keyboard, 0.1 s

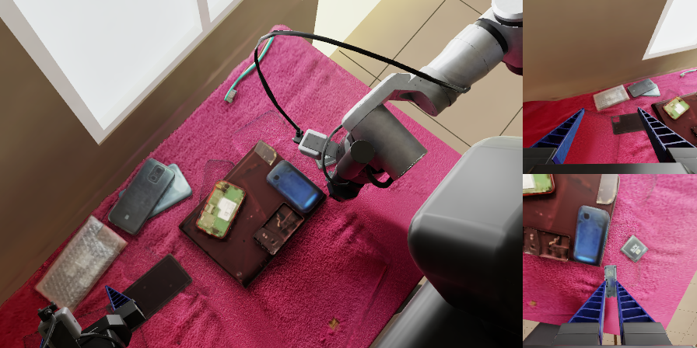R 148 1109 335, -15 99 8, 46 0 89, 20. L -291 954 80, -46 57 68, 83 0 56, 103. Camera 1183, -1 95 30, 100 1 0

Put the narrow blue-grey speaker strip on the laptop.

R> a27 f1 s2 e3 x7
